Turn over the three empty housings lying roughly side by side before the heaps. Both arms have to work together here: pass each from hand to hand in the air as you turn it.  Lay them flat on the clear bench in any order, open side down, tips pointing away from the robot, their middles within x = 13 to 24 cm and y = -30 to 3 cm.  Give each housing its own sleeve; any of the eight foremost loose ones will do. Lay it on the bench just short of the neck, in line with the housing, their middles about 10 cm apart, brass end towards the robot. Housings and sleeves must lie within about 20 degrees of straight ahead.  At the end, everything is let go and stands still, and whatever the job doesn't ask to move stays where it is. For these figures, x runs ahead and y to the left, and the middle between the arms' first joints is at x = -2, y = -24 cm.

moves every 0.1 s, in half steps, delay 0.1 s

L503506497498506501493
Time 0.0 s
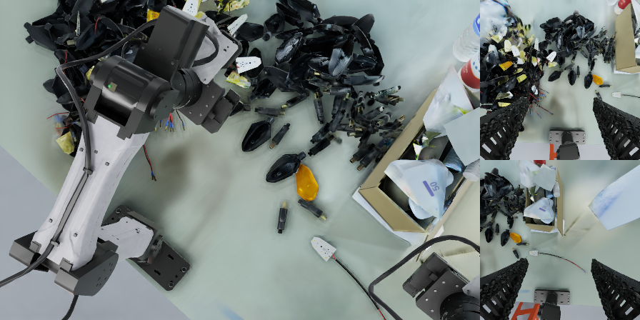C577 R580689251527589537577503436094 L490688328530587538577501436093

L507512492500512503493
L513526484499524506486
L522538477499538508486
L530542471499548508486
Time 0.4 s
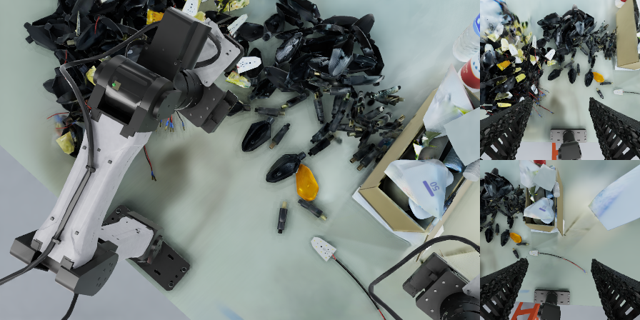C577 R580689251527589537577503436094 L491694326529590532570503429074

L535538467502556506486
L536536466504558505486
L538536464503560503486
L537534463503560503486
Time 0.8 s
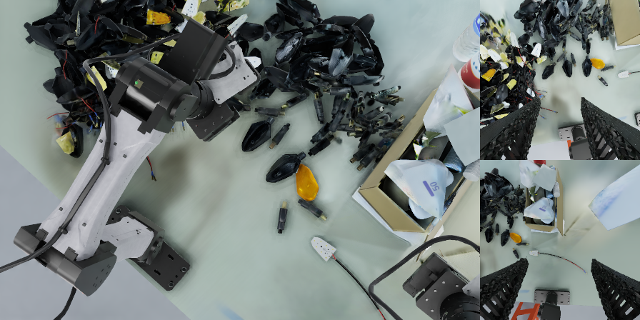C577 R580689251527589537577503436094 L495702321530593522549505413052

L537534463503562503486
L537538463503562503486
L537540463500562503489
L537542463498560504494
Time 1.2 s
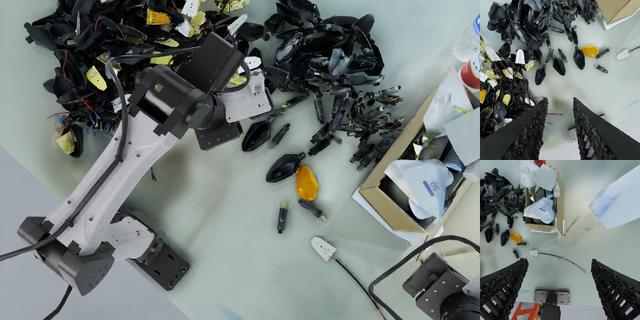C577 R580689251527589537577503436094 L499709316530594514523507403034

L537544463497560505500
L538550461495560507500
L535554461495560507500
L533554461493560508500
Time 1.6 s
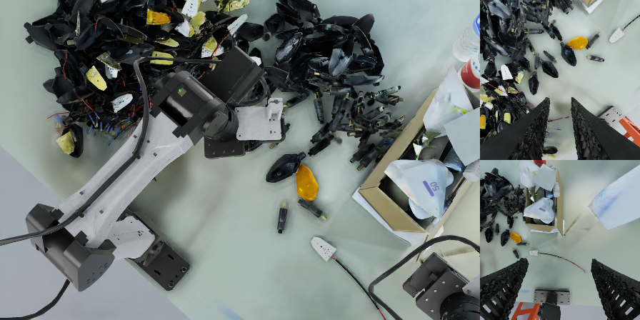C577 R580689251527589537577503436094 L504715312528596506498507400033

L533552461493558508500
L533550461493558508500
L531550459493558508500
L527548460495558507500
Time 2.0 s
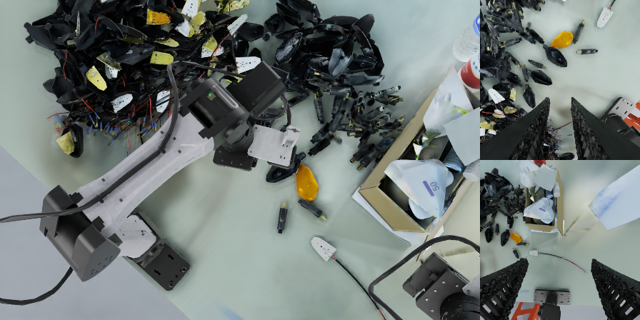C577 R580689251527589537577503436094 L508723307522597498470505405033

L524546463497558505500
L521542465498558504500
L521540465501560504500
L518540465501560504500
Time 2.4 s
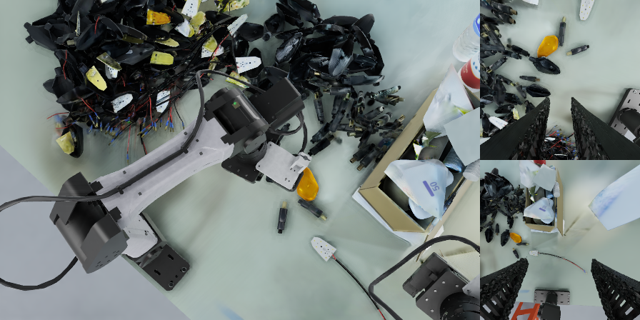C577 R580689251527589537577503436094 L513730302519598493442505419033

L516542466502560506500
L515542467503558507500
L513542469503558507500
L512542470503558507500
